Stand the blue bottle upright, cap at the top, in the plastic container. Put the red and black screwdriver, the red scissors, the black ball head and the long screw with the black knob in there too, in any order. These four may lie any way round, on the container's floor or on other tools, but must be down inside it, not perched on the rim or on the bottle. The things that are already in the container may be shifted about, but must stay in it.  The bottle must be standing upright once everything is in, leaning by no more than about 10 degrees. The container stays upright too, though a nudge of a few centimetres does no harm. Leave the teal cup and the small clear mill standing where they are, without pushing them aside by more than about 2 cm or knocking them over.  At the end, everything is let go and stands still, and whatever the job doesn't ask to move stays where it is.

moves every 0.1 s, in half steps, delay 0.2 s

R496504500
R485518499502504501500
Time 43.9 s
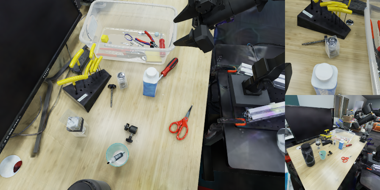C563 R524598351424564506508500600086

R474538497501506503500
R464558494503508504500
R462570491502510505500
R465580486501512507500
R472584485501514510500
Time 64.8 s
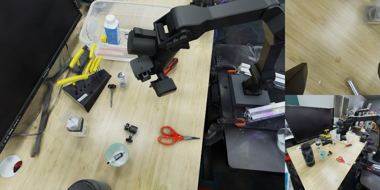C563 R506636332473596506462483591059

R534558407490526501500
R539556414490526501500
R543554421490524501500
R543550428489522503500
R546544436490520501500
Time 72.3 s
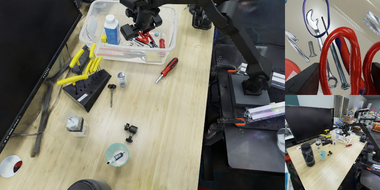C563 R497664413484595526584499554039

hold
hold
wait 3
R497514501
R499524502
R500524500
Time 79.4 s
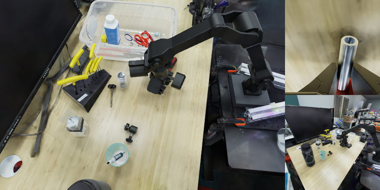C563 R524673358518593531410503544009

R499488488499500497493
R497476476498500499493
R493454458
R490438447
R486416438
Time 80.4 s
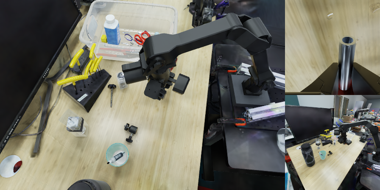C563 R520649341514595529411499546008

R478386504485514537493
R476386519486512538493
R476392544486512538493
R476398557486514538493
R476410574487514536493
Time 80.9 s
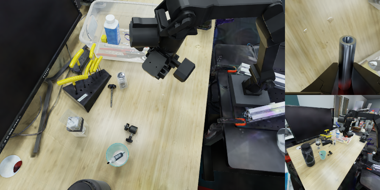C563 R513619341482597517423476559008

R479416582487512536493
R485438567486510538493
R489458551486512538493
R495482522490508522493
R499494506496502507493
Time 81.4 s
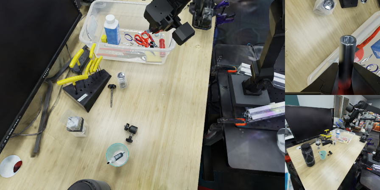C563 R508602358457590510438463569008

hold
hold
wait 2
R491512513500504500493
R470544552498514495493
R450588602494526490493
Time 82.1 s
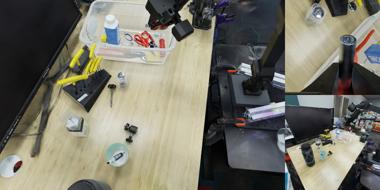C563 R507601359451587508443461572008

R445630645490538485493
R455656673490544485493
R478668681490544485493
R501664666489540487493
R515638633490532490493
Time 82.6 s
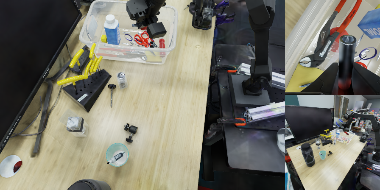C563 R497629390463592515461471587008

R515588583494520494493
R505534532498508499493
R502504505
hold
hold
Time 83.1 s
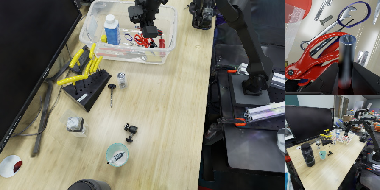C563 R500654413472595516478477595008

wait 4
R496512500
R491524495
R487528495
R488530493
R491530495496502498493
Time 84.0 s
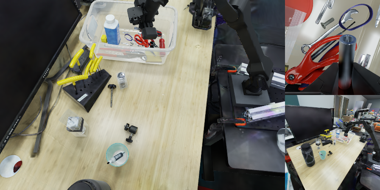C563 R499655412472595516478477595008

R490528497
R488528493
R490536493
R490538493
R490534493
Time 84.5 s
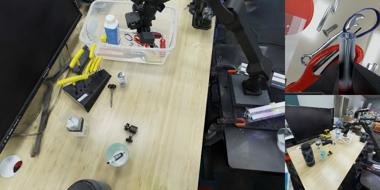C563 R496661412472594517479477595007

R496526495
R498522495
R500516496499500497523
R502512496499500497523
R500508496498500499520
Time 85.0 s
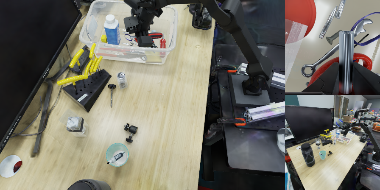C563 R495665412471594517479476595008

R502504496
R499482497
R503464499
R501430498
R498410495
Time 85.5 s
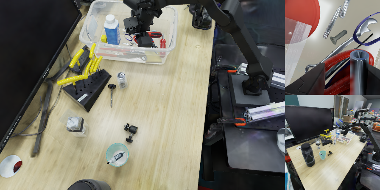C563 R495665411473595516479478595029

R497394489506494510540
R497388485512490520540
R499390477515490524538
R496390470516490525517
R497398455514490525505
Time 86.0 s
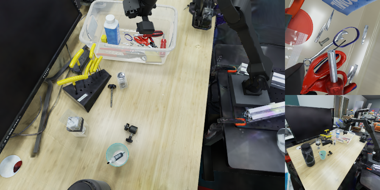C563 R494640409464591520477471593070

R495402445515490524500
R496430448515488524500
R496454457516488525500
R498486478509494514500
R500498496
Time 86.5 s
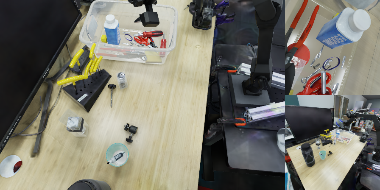C563 R492617397443578525477455586081

hold
hold
hold
hold
R489514478497494496500
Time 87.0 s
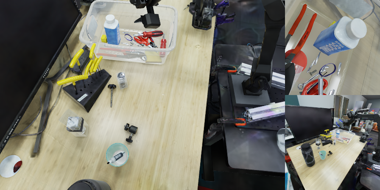C563 R492616396439575526477451584081

R466544427492480489500
R443584356485460478500
R436616290479444468500
R453636245476434460500
R485642224476432455500
R522636230479434455500
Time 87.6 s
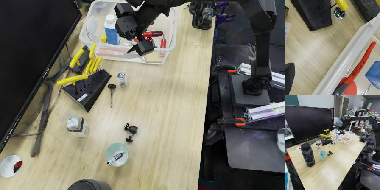C563 R483633364449586501446467578081

R547618260484442457500
R557590315490454467500
R542554388495472479500
R518522458498490492500
R503502495
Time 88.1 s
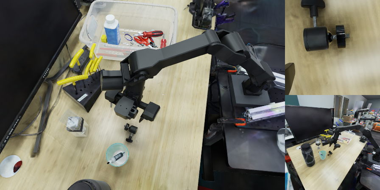C563 R492663305490595471410504542081

hold
hold
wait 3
R495512497
R490522493500496500500
R491528491
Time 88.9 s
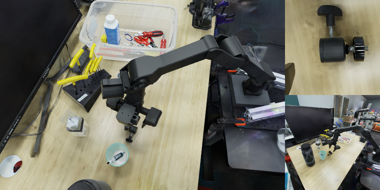C563 R492663305490595470409504542081

R492524494
R492524494
R493526492
R495530493
R497522496
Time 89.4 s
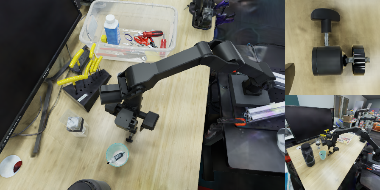C563 R490669303491595470409504541081

R499516497500498500495
R498518495500498500495
R499514497500500500460
R501506498501500498460
R502502501501500498460
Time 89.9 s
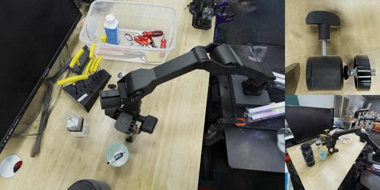C563 R490674301491595470409504540067

R499498502500500500460
R499502502500500500460
R500502500502500501460
R502482505
R503466511
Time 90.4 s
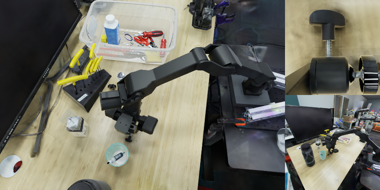C563 R490674301491595470409504540047

R506440526
R511426538
R517416557
R522410569
R523412580500516504490
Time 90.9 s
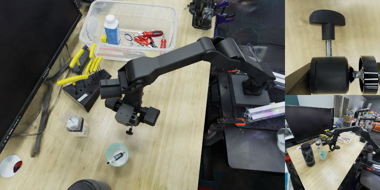C563 R492660308491595471409504541047

R523416583502532508490
R523420587504540509490
R525422588504540509490
R527424589504540509490
R525426593504540509490
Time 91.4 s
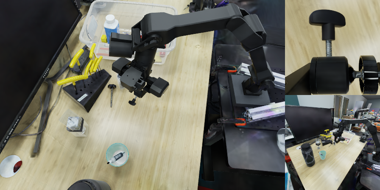C563 R496641327480595475419498558047

R526428596504540509490
R526428596504540509490
R528430597504542509490
R529430598506542510490
R528430597506540510490
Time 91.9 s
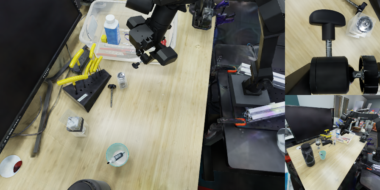C563 R502622350466594489444490582047

R527430598504540509490
R523444580503540511490
R518456564503540511490
R508480532502524505490
R501492510501508503490
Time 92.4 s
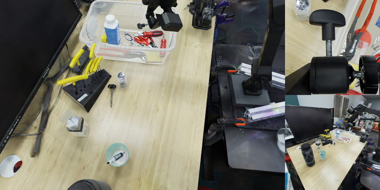C563 R508606373458590506476482595047

hold
hold
hold
hold
R498522517498504495490
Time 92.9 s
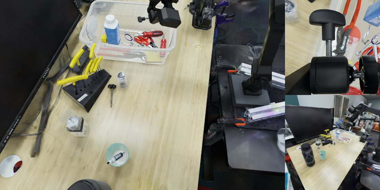C563 R508605375457590510484481597047

R496584554492516477490
R502662601484530457490
R522716628479538446490
R547726623475540446490
R562696595477536454490
R551630557483524468490
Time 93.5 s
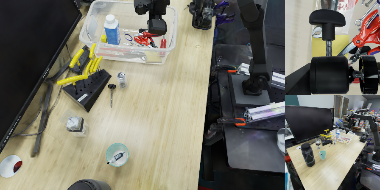C563 R511637395486599505500494600047

R524554522493510487490
R504508505
hold
hold
hold
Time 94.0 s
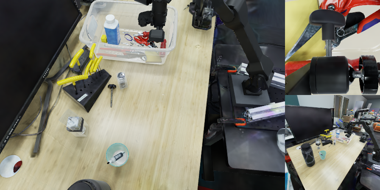C563 R519659405504600498514502599047

hold
R499514502
R500524500
R500522500
R500518500
R498506499498498499522
R500502500498498499522
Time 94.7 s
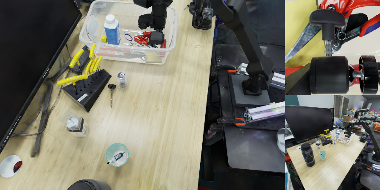C563 R519663405504600498514502599047

R500498500500500500522
hold
R499478497
R498456495
R490430481508486506500
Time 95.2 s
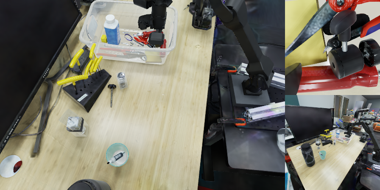C563 R519663405504600497514502599069

R485414469516474513500
R476410451520466518466
R475410441520466518466
R470414429518466517479
R466418427518466517500
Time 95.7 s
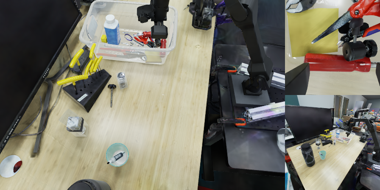C563 R516644398495600506497493600045

R467422423518468517506
R467424418518468517500
R465428418520468518500
R464426415520466518500
R462428414520466518500
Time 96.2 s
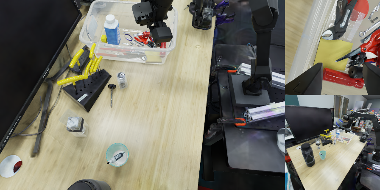C563 R507624379477596517471476593033

R463430412518468517500
R471448432518468517500
R479462450520468518500
R491486479513480509500
R497496494504494502500
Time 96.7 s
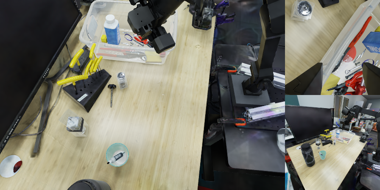C563 R499609359456587522451456576033

hold
hold
hold
hold
R492512498503496499500
